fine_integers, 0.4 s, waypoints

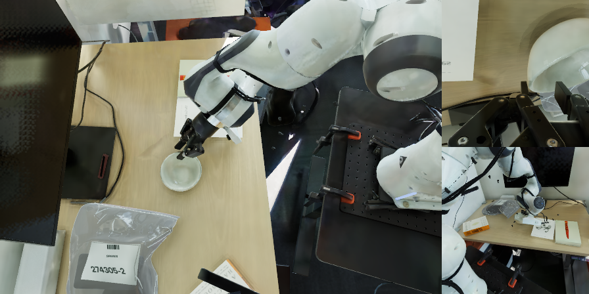R 663 80 80, 51 52 -69, -49 83 26, 37. Camera 451 376 950, 10 -37 -93, -97 -25 0
66252,8025,7962,-5010,23461,5654,3681

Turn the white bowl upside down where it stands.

67028,7958,5967,-5085,23432,5448,3728
